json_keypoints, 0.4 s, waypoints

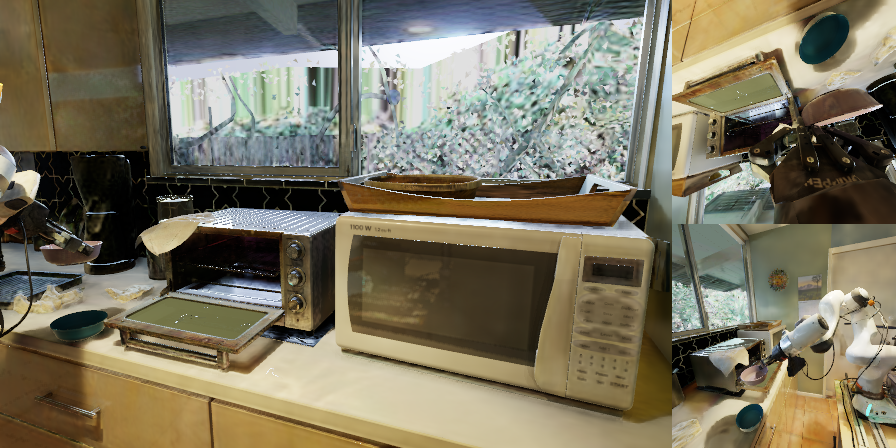R 515 273 227, 77 0 -64, 15 97 18, 6. Camera 27 -604 434, 86 47 -18, 48 -88 -1
{"arm": {"points": [422.8, 272.7, 303.1, 513.3, 260.2, 224.2, 517.2, 285.8, 229.0]}}

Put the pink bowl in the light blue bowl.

{"arm": {"points": [432.1, 305.5, 234.0, 526.9, 305.1, 159.9, 528.6, 324.5, 164.6]}}
